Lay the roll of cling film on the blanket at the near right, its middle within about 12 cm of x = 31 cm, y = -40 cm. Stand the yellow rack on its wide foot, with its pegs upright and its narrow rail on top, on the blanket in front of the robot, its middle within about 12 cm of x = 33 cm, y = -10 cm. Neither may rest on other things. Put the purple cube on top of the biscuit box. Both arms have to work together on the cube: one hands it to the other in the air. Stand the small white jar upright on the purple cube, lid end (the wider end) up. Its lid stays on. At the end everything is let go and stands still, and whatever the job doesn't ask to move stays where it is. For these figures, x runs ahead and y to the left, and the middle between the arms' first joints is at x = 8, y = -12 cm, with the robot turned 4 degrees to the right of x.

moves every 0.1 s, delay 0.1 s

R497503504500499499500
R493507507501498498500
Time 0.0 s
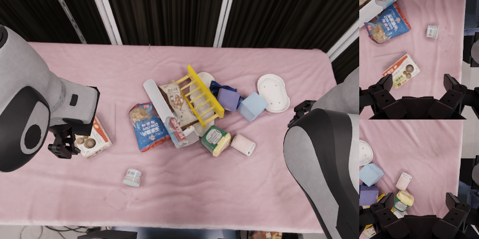C569 R564640284499600500492500400085e552557166 L437644294498600499490499400085e428557176

R485515516501495495492
R478524524501493492492
R478526523500494492493
R477531525500494491493
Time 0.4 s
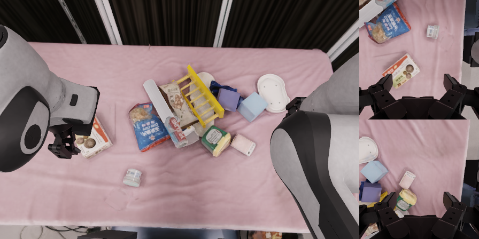C569 R560642288503600503497503400077e551556168 L437644294498600499490499400085e428557176

R478532527500494490493
R477533530501493489493
R474534531501493489493
R473533533501493489493
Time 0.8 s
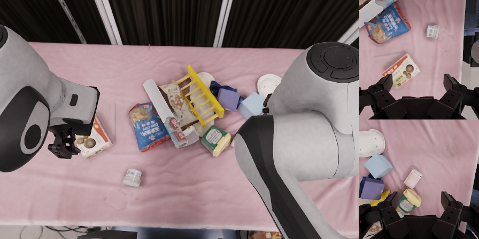C569 R554649295510599505504504400070e551552176 L437644294498600499490499400085e428557176

R472532534501493489493
R472531535501492489492
R472532536501492490493
R472532536502493490493
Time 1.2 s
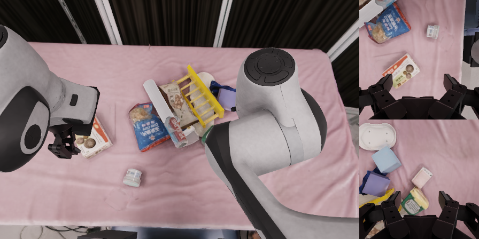C569 R545658304521597508514505401060e549549190 L437644294498600499490499400085e428557176

R472533537502493490493
R472533537502493490493
R472533537501493491493
R472533538501493491492
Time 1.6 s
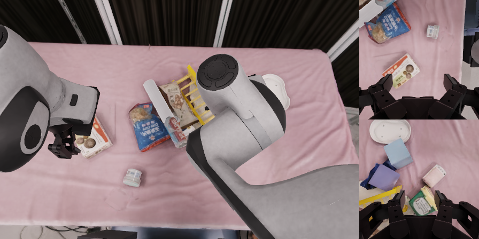C569 R538665312530595512523506403049e548549203 L437644294498600499490499400085e428557176

R472534539502493491492
R473534539502493491493
R472535538502493491493
R471534537501493491493
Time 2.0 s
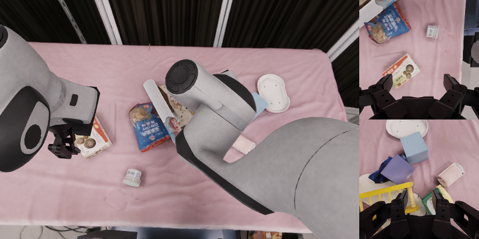C569 R529674323538591519533505406041e547551222 L437644294498600499490499400085e428557176

R471533535501494490493
R470533535502494490493
R470532535502494489493
R472531534502494490493
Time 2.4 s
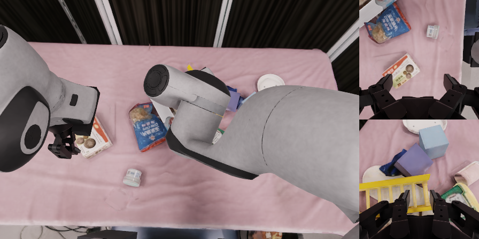C569 R521683332544587523542503409031e546557237 L437644294498600499490499400085e428557176

R480524527502496492500
R484521525502497493493
R489518523503497493493
R491515521503498493493
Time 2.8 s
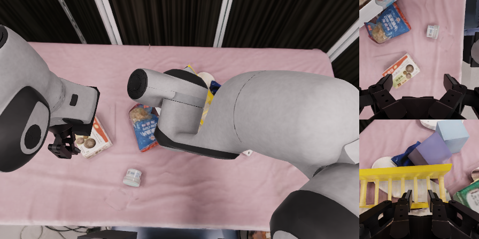C569 R514689338547584526547501412027e543564248 L437644294498600499490499400085e428557176

R491513518503498493500
R492512516503499494500
R493511514503499495500
R495510513503499495500
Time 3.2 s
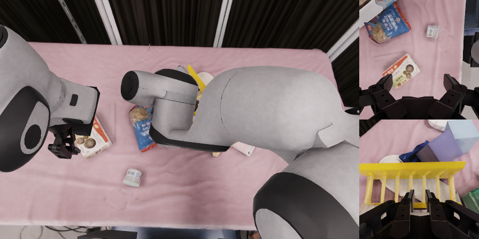C569 R511693342550582529550500414020e540568253 L437644294498600499490499400085e428557176

R496509512503499495500
R497508511503500496500
R497508511502500496500
R498506509502500496500
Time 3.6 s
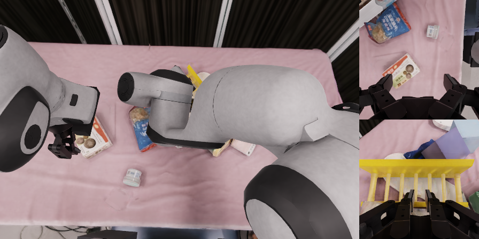C569 R509695345551580530552499415020e539571255 L437644294498600499490499400085e428557176

R500505508502500496500
R501504506502500497500
R502503505502500497500
R502502505502501497500
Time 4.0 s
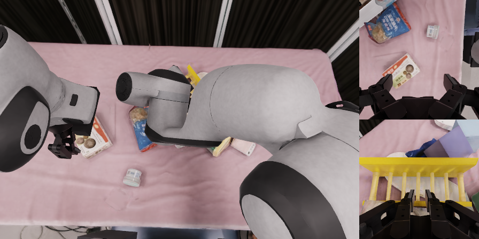C569 R508696345552580530552499415020e538572256 L437644294498600499490499400085e428557176

R502502505502501497500
R501503504502501498500
R500503503
R500502501
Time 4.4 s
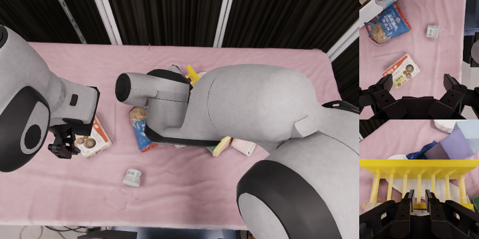C569 R508696346553579531552499415020e537572257 L437644294498600499490499400085e428557176

hold
hold
hold
hold
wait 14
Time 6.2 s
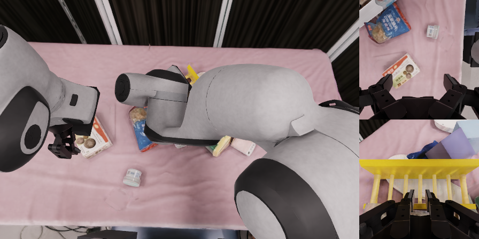C569 R508696347554578532552499414020e537573257 L437644294498600499490499400085e428557176

hold
R501501498
R502503500
R504505502
R505506504
R506508505
R505509506501500501500
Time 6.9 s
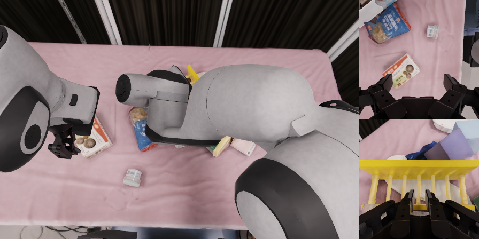C569 R509696347554578531551499414020e537573257 L437644294498600499490499400085e428557176

R504511506
R503513507
R502514507
R502515508
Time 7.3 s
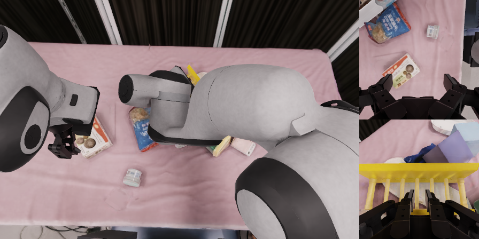C569 R511697347555577532551499414020e537573257 L437644294498600499490499400085e428557176

R501517509
R501517509
R501518509
R501518509
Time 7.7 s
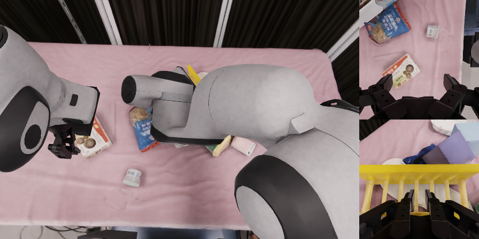C569 R513698348556577532551499414020e537574258 L437644294498600499490499400085e428557176

R500517509
R501517510
R501518511
R500517511
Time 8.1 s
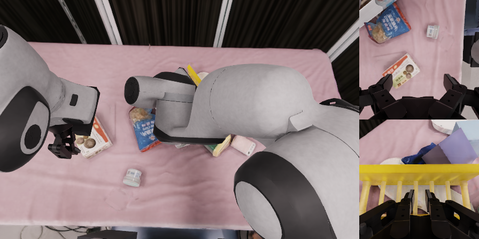C569 R515700348556577532551499414020e538574259 L437644294498600499490499400085e428557176

R500518511
R500518511
R500518511
R500518510
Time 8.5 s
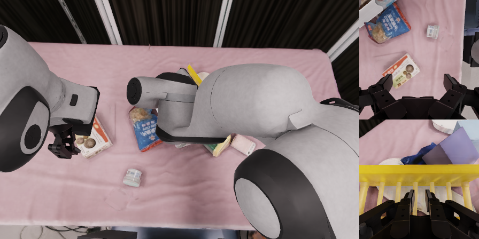C569 R516702349556577532551499414020e538575260 L437644294498600499490499400085e428557176

R500518509
R499517509
R499517508
R499517508
R499517508
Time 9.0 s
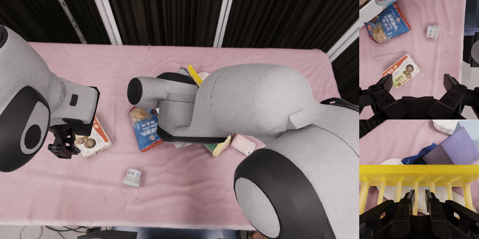C569 R516702349555577533551499414020e538575260 L437644294498600499490499400085e428557176

R499517507
R499516506
R498513504
R497509502
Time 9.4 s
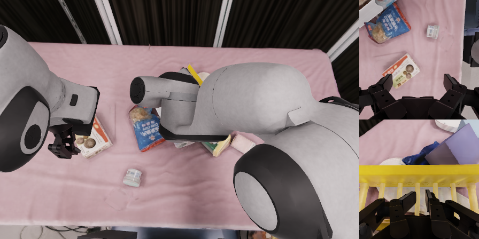C569 R517704350555577533551500414020e538576261 L437644294498600499490499400085e428557176

R495503501
R496497499
R500500500
hold
